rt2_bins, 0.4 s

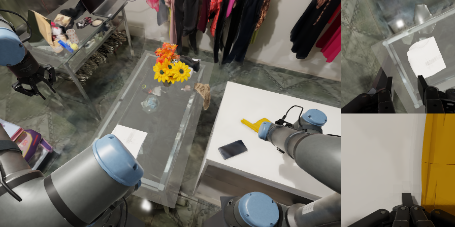R 311 -564 98, 1 0 -100, 75 -66 1, 0. L 357 457 503, -1 -1 -100, 76 -65 0, 36. Camera -95 -11 1031, 56 2 -83, 1 -100 -2

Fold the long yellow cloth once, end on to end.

0 128 127 124 128 128 128 255 128 128 128 128 128 128 152
